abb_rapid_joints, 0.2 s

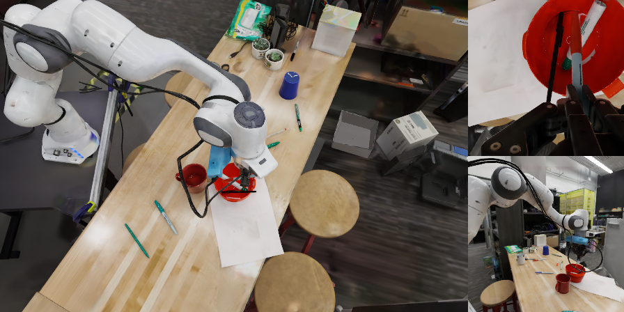R joints -7 27 -19 -96 10 124 -19, 619 -269 146, 1 -1 -100, 18 98 -1, 10. Camera 548 -640 1023, 4 45 -89, 100 -8 1
MoveAbsJ [-7.1,27.3,-19.1,-96.2,10.4,124.0,-19.4], vmax, fine, tool0;
g_MoveTo 9.7;

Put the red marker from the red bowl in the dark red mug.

MoveAbsJ [-7.4,14.5,-18.0,-110.2,11.7,132.3,-33.7], vmax, fine, tool0;
g_MoveTo 0.0;
